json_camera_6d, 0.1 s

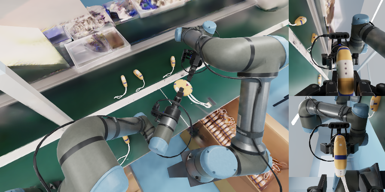R 252 -105 771, -42 78 -46, 0 51 86, 52. L 187 -23 719, 42 -78 46, 0 -50 -86, 26. Camera 822, 0 -51 -86
{"right": {"position": [0.252, -0.105, 0.771], "rotation": [-0.905, -0.365, 0.217, 0.001, 0.509, 0.861], "gripper": 0.052}, "left": {"position": [0.187, -0.023, 0.719], "rotation": [-0.908, -0.362, 0.210, 0.002, -0.504, -0.864], "gripper": 0.026}}

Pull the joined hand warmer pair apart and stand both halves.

{"right": {"position": [0.243, -0.092, 0.761], "rotation": [-0.906, -0.363, 0.216, 0.002, 0.509, 0.861], "gripper": 0.053}, "left": {"position": [0.187, -0.023, 0.719], "rotation": [-0.908, -0.362, 0.210, 0.002, -0.504, -0.864], "gripper": 0.000}}
